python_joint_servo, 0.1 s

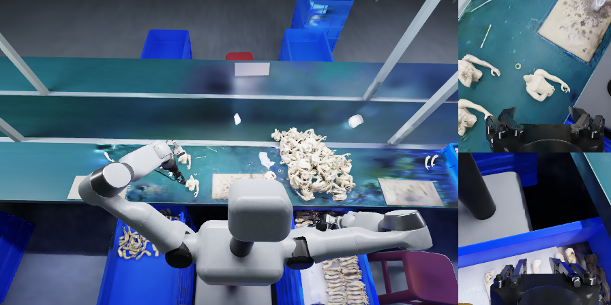R joints -71 -25 -27 111 33 22 -21, 179 -390 -36, 9 44 -89, 98 -20 0, 35. L joints 86 53 -30 -110 -88 26 37, 402 294 142, 6 -17 -98, -85 -53 4, 87. Camera -167 40 1332, 52 0 -85, 2 -100 1
right.servo_j([-1.235, -0.435, -0.477, 1.944, 0.573, 0.377, -0.362])
right.gripper.move(0.035)
left.servo_j([1.499, 0.923, -0.529, -1.922, -1.528, 0.446, 0.637])
left.gripper.move(0.087)

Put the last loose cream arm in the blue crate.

right.servo_j([-1.255, -0.502, -0.471, 1.973, 0.603, 0.413, -0.354])
right.gripper.move(0.036)
left.gripper.move(0.088)
